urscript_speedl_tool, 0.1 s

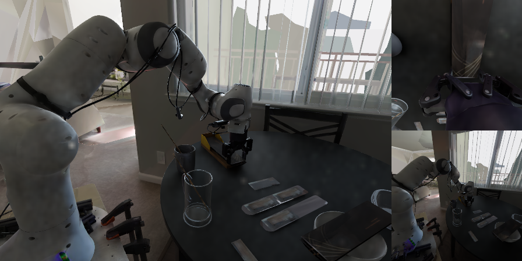R 187 527 883, 0 100 0, 90 -1 43, 78. Camera 562, 0 39 92, 100 -1 0

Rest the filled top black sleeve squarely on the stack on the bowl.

speedl(in_tool([-0.020, 0.001, -0.191, 0.00, 0.00, 0.00]), a=5)
rq_move(147)
